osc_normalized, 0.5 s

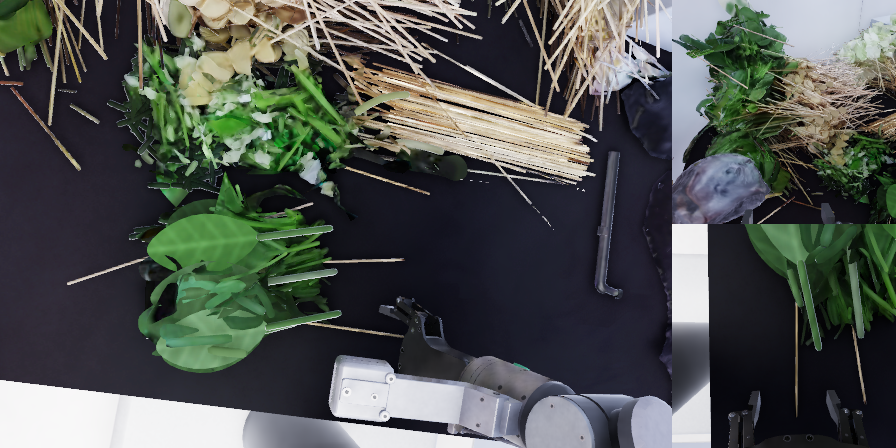R 173 -12 47, 3 27 -96, 100 1 4, 65. L 263 439 265, 76 -30 -58, -38 -92 -3, 70. Camera 264 237 715, 3 -25 -97, 19 -95 25

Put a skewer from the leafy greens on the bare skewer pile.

[0.013, 0.047, -0.053, 0.006, 0.033, 0.003, -0.50, 0.000, 0.000, 0.000, 0.000, 0.000, 0.000, -1.00]
